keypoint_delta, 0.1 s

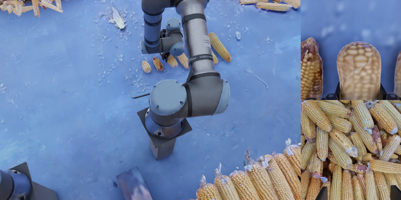R -385 567 -236, 20 89 -42, -90 -1 -45, 87. L 120 1374 967, 0 100 0, 89 0 46, 49. Camera 1410, 0 90 44, 100 0 0

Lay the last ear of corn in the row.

R500500500504500502496500498 L499516501464501483536501520
